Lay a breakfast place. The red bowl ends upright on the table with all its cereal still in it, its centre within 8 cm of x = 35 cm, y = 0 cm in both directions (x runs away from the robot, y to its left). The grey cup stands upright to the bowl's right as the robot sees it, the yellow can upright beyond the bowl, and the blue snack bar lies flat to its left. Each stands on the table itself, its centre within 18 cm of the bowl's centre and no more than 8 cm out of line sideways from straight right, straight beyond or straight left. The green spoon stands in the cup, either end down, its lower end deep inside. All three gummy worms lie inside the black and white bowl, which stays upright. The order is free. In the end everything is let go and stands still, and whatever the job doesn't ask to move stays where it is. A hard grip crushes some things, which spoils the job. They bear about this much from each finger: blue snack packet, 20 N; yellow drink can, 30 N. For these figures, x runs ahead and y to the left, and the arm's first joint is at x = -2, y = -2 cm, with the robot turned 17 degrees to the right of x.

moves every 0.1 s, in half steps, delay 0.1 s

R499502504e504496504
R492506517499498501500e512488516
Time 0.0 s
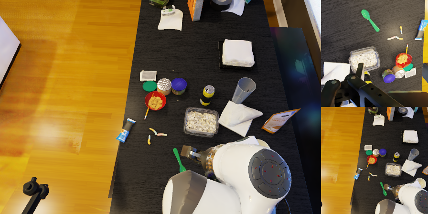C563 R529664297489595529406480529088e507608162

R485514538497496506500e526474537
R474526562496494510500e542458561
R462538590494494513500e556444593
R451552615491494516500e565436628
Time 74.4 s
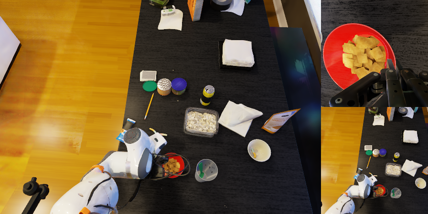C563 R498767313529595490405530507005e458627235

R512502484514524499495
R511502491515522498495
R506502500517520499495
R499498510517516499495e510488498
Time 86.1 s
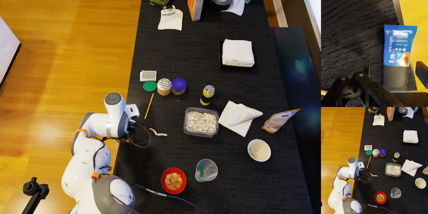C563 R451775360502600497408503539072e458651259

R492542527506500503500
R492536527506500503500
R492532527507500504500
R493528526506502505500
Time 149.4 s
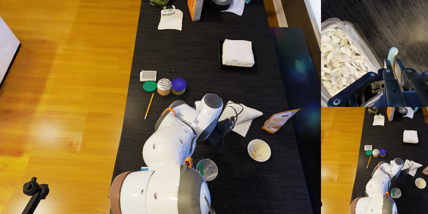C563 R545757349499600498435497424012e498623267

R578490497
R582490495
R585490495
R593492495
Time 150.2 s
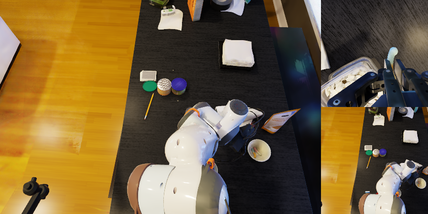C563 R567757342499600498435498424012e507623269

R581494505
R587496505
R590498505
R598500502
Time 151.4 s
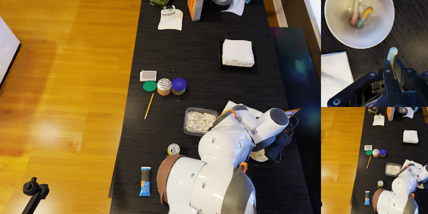C563 R601755334500600500435500424012e523626272

R578520508
R578532508
R577542510
R577548510
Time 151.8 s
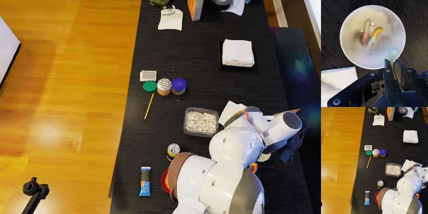C563 R612756332500600500435500424012e528630273

R569544510
R548550516
R528552520
R514554523
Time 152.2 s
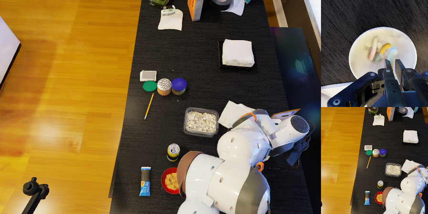C563 R620760330500600500435500424012e533634275

R511552523
R514546520
R518540519
R521536519
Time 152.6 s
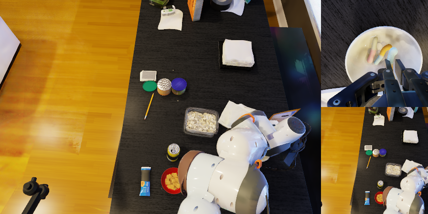C563 R619766330499600499436498423012e535638277

R521534519
R520536520
R520532520
R520528520
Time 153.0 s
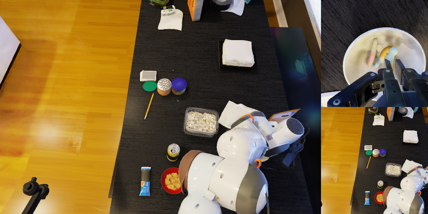C563 R619769330498600499436498423012e535640278

R521522519
R521520519
R519516515
R515512511
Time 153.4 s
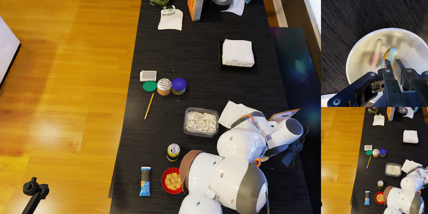C563 R620771332499600500436499423012e536642279

R507506507
R502502504
hold
R496496499
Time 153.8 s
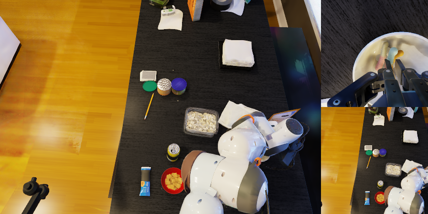C563 R622773333500600500436500423012e537644279

R497496497
R497496497
R497496497
R497496497
R497496497
R497496497
R497496497
R497496497
R497496497
R497496497
R497496497
R497496497
R496496496
R496498496
R497498497
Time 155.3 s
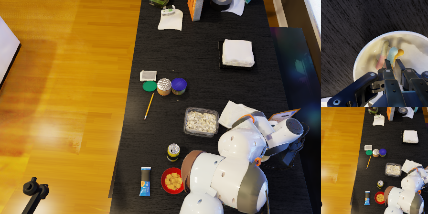C563 R622772333500600500436500423012e537644279

hold
hold
hold
hold
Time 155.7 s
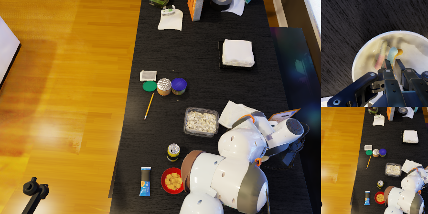C563 R622772333499600500436500423012e537643279

hold
hold
R501500499499500499528
R501500499499500499528
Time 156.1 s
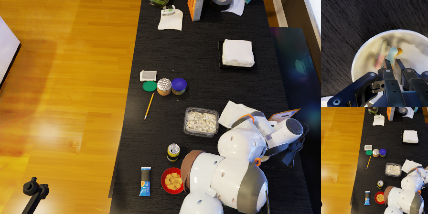C563 R621772333499600500436500423012e537643279

R501500499499500499528
R501498499499500499520
R503452497499500499511
R501408499
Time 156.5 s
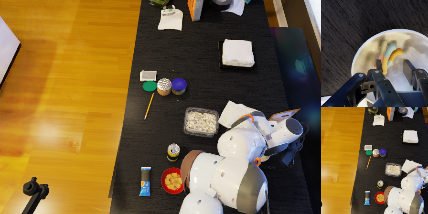C563 R621772333500600500436500423039e537642279

R499366499
R490342496
R485334492499502507500
R484336491499504507500
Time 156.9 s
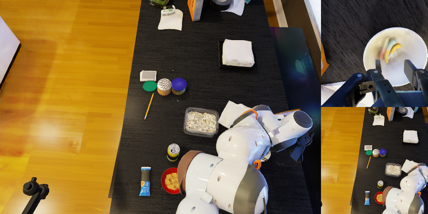C563 R624754334502600501437502422040e534635276

R484388488497504506500
R485438489496504504500
R485480489495502503500
R490502491493502502500
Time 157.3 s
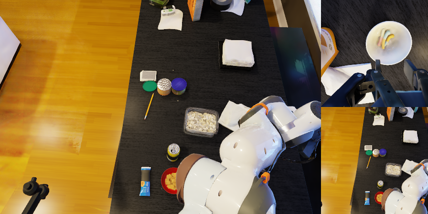C563 R623737334500600502437502422040e531625270

R494506492494502500500
R497502497
R500500500
hold
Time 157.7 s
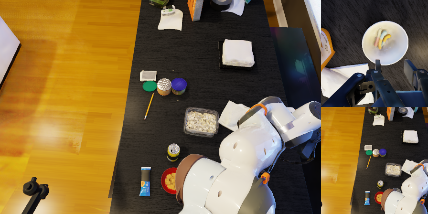C563 R621737333500600501437500423040e531625270

hold
R503498503
R502498504
R502498504
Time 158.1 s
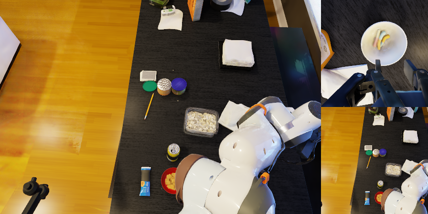C563 R621737332500600500436500423040e531625270

R503498503
hold
hold
hold
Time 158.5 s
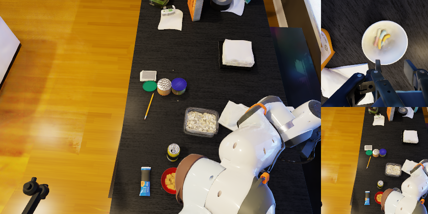C563 R621737333500600500436500423040e531625270

hold
hold
hold
hold
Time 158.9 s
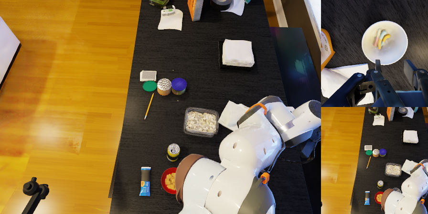C563 R621737333500600500436500423040e531625270

hold
hold
hold
hold
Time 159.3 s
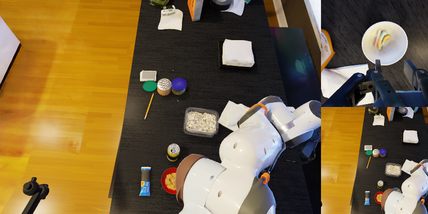C563 R622737333500600500436500423040e531625270

hold
hold
hold
hold
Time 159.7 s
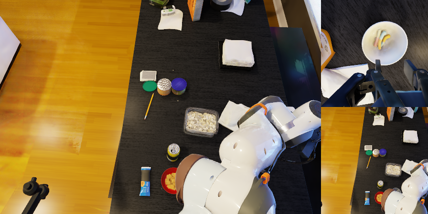C563 R622737333500600500436500423040e531625270

done
